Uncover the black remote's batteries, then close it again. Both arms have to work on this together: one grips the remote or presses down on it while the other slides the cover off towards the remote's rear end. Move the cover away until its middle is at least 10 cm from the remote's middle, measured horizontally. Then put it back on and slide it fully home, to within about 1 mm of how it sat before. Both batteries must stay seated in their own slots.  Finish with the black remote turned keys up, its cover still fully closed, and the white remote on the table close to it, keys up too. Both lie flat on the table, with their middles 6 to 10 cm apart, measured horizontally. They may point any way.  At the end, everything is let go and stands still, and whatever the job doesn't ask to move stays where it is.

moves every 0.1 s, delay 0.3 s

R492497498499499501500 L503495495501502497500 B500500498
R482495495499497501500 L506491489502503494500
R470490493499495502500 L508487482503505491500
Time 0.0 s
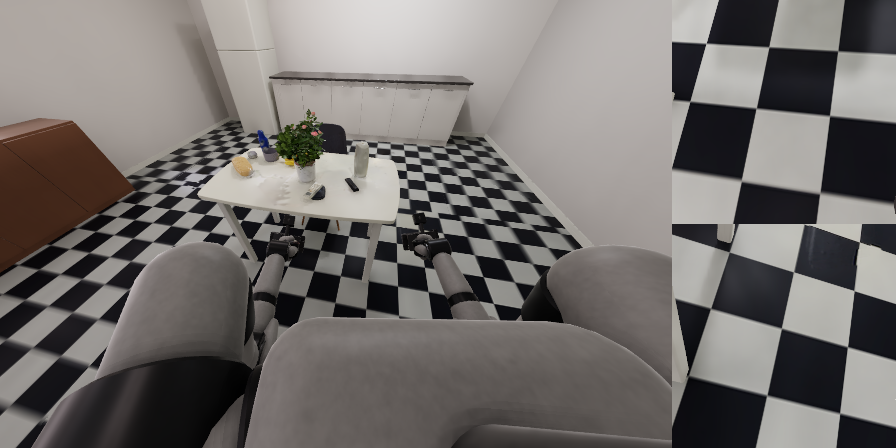C545 R588656381515565574598478499089e575604264 L451660383491568573598518495090e457605265

R466492489497495503500 L508489476502506489500
R470494488497495503500 L508490477502506490500
R469492489497495502500 L509488478502506491500
R467491488497495502500e490505493 L510486477503506489500
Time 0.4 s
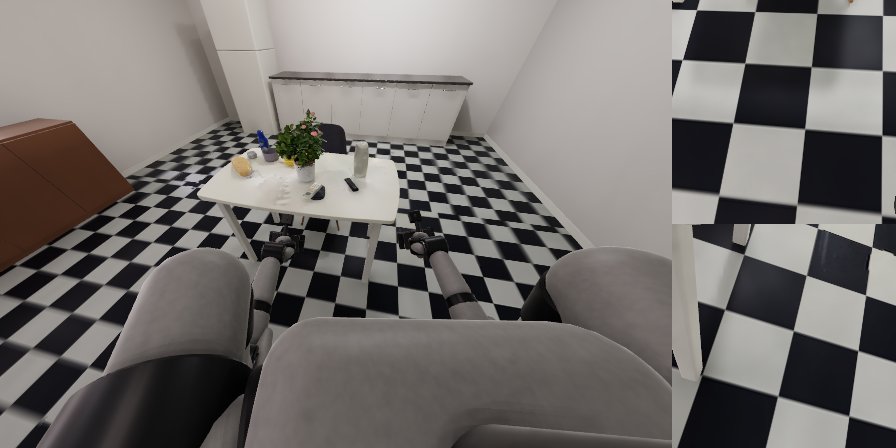C545 R579652379510567573598480505090e575605262 L454653378504564577599507489090e454607258

R467491490498495503500e488506494 L509487478503506490500
R467491490498495503500 L509488478503506490500
R465491489497495503500 L511485478503507489500
R467490490497495503500 L509484480503506490500
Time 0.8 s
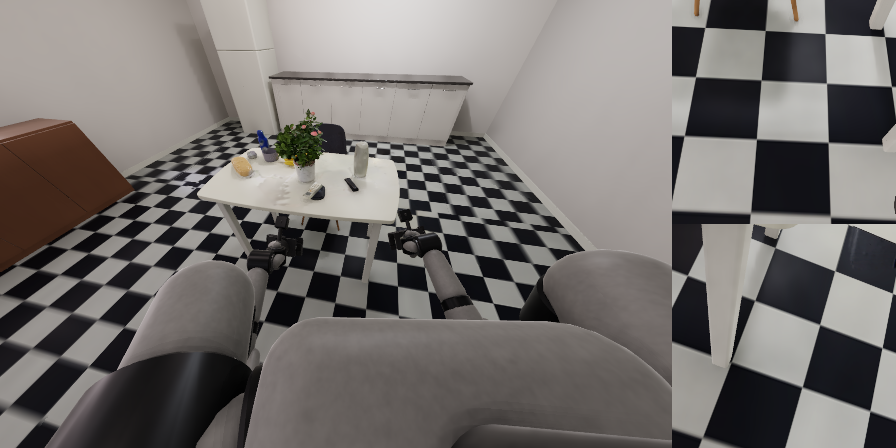C545 R567648376504569572598482511090e573606260 L457648370519560578598495481090e451608248

R468490490498495503500 L510485479503506490500
R466489490498495503500 L512484478504507489500
R467490490498495503500 L510485479503507490500
R467490490497495503500 L510485479503506490500
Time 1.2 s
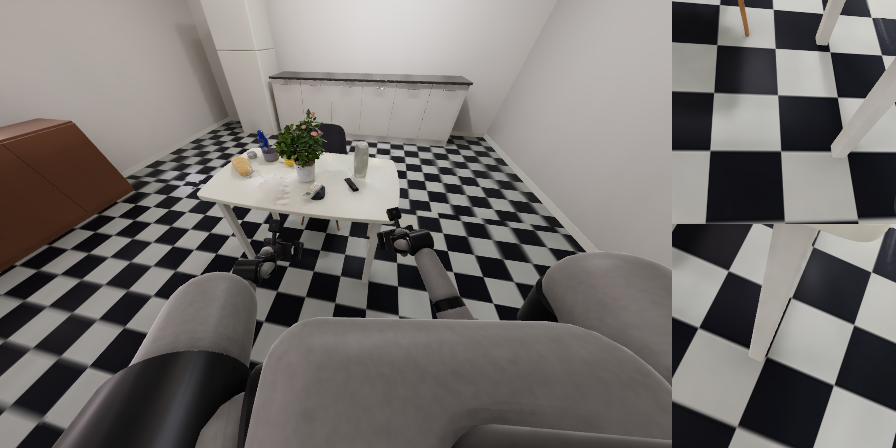C545 R555645373497572570597486518090e570607260 L460642363532553578595484473090e449608240

R467488490497495502500e486502501 L511483478504506490500
R466487491498495503500e485502501 L511484479503506490500
R467486493499495504500 L510485479503507490500
R467490489497495503500 L510483478504507489500
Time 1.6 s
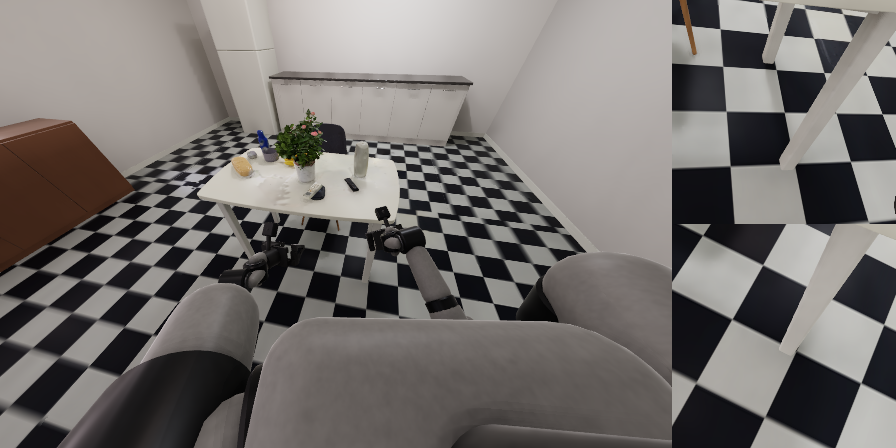C545 R543641369491574567596490525090e567607260 L464635355546544577589472463090e449607232

R468489490497495502500 L510484479503506490500
R470487493499495503500 L510486481503506491500e497494484
R476487496500496502500 L509486484503505492500e496494486
R479490495499497501500 L507489485502504493500
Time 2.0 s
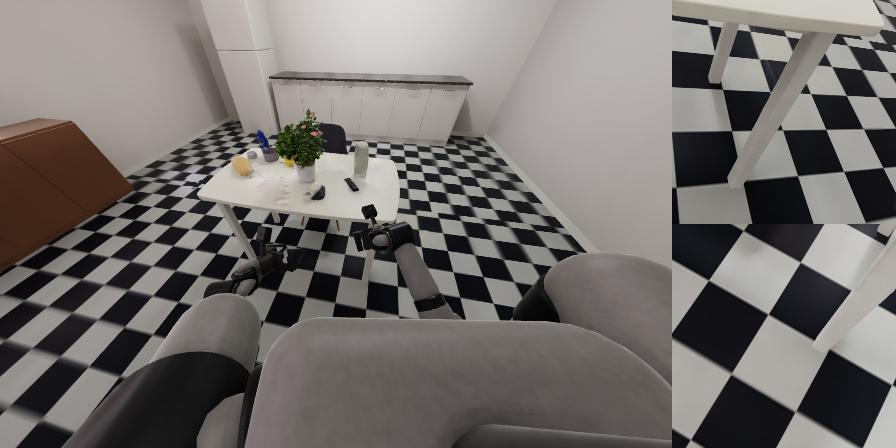C545 R529637366483576563595495532090e563608261 L467629347558533574580462454090e450606224

R481491495499498501500 L506490488502504494500
R485493497499498501500 L505491491502503495500
R491496498 L503494494501502497500
R493496498 L503494494501501497500
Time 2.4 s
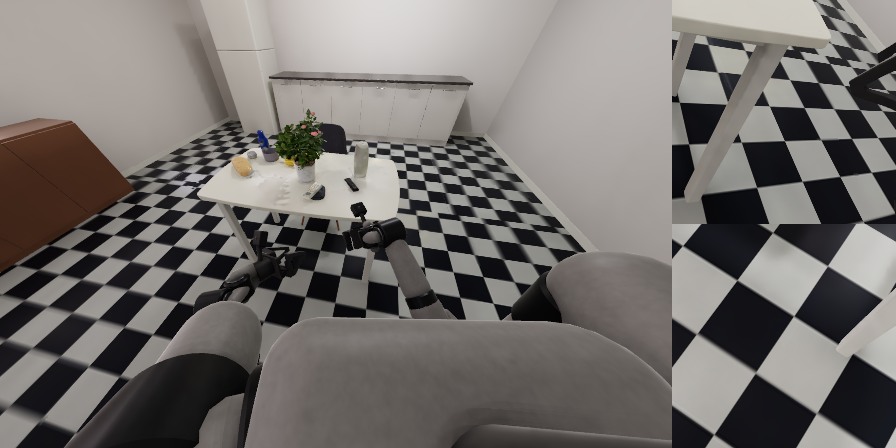C545 R520634364479576561593497536090e560607263 L470624341566525571573456447090e449605220

R492497497499499501500 L502494495501501497500
R491497497 L504494494501502497500
R491498497499498501500 L503493495502502497500
R490498496 L503493495502501497500
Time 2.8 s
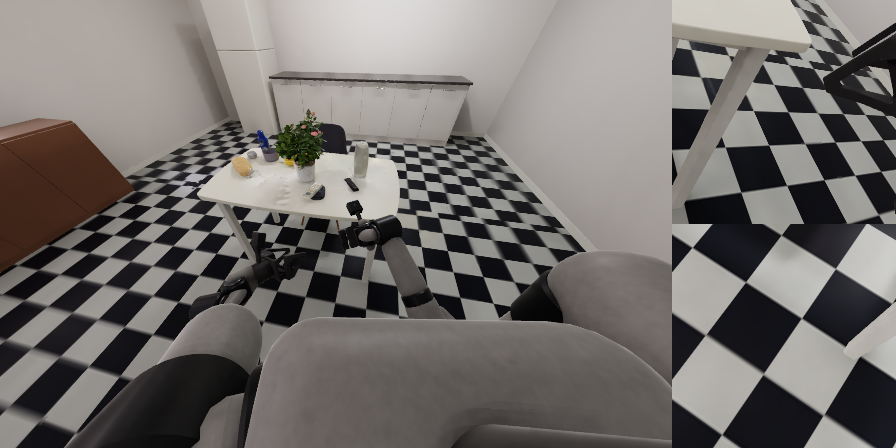C545 R517632364477576560593498538090e558607264 L471622339569522569570454445090e449604218

R491498496e493501498 L503494495501501497500e496496495
R494499498 L502496496e495496496
R497500498 L500498498
R499502497
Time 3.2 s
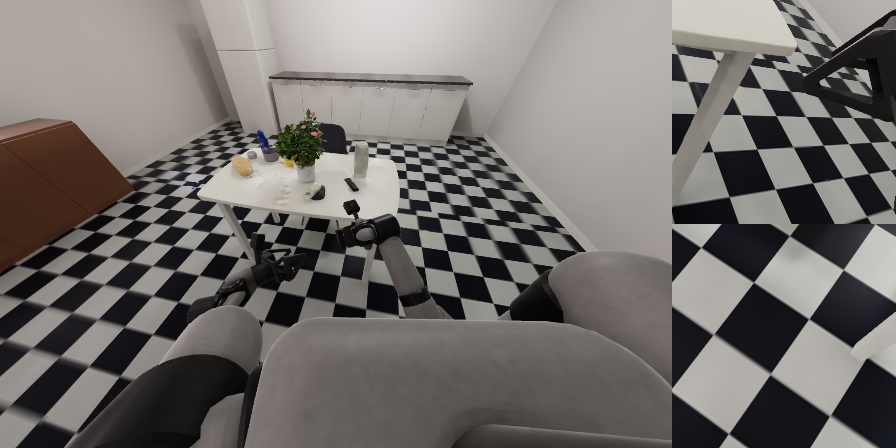C545 R514630363476576560592498539090e556607264 L472620337571517568566452443090e449604216

R499502497
R499502497
R499502498
R499501498
hold
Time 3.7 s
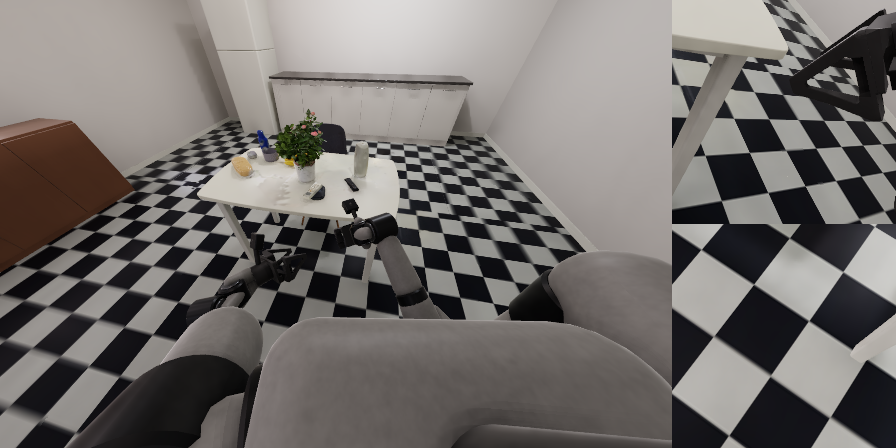C545 R513630363476576560592498539090e555607265 L472620336572517567566452442090e448603216

B505500499
B510500498
B515500498
B518500498
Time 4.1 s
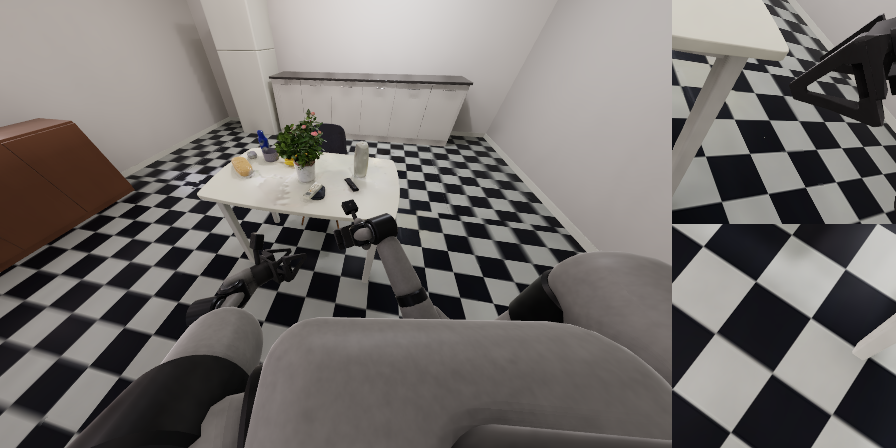C545 R513630362476577559592499539090e555607265 L472620336572517568566452442090e448603216

B519500498
B519500498
B519500498
B519500499
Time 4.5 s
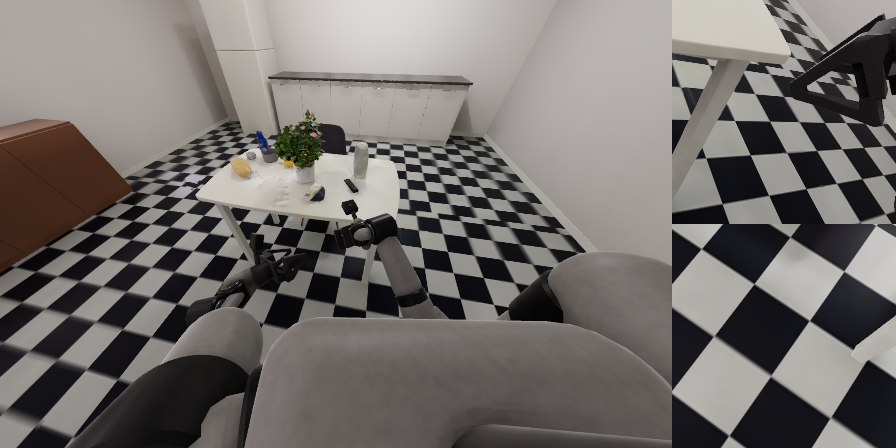C545 R513627364475577559591499540090e557604266 L473617337571517569567452443090e451600216

B519500499
B519500498
B519500498
B519499498
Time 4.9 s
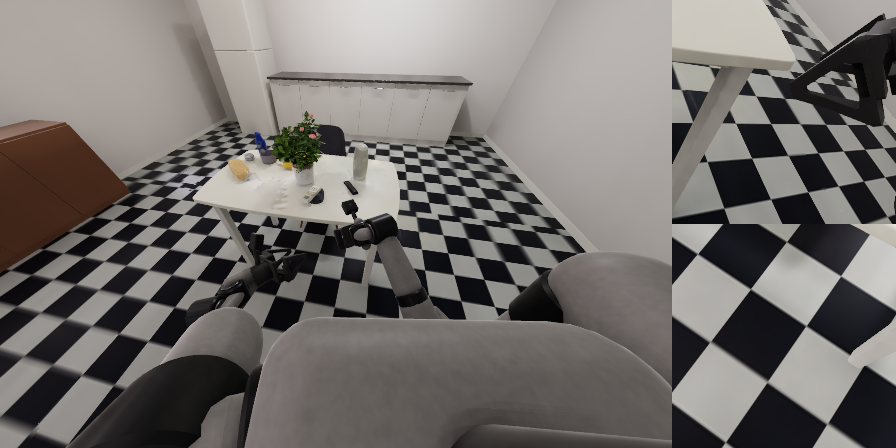C545 R511626365475577559591499541090e555603268 L470616338571517569567452443090e449599217

B519499498
B519499498
B519499498
B519499498
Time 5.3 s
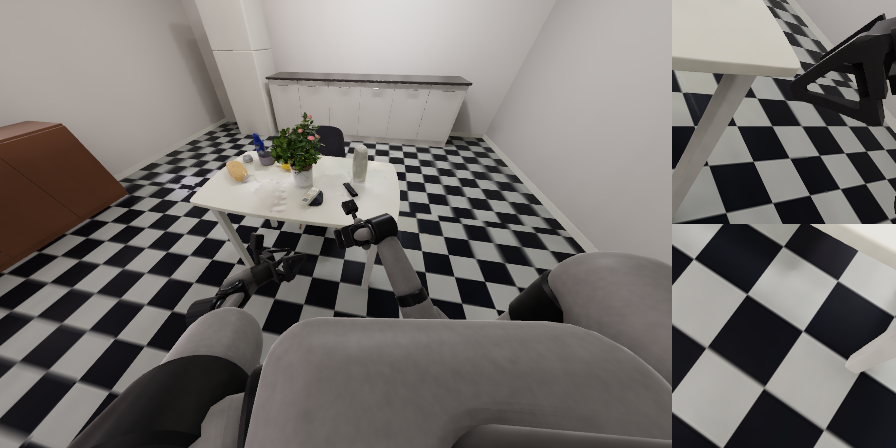C545 R508633365475577559591499541090e551609268 L467622338571517569567452443090e445605217

B519499498
B519499498
B519499499
B519499499
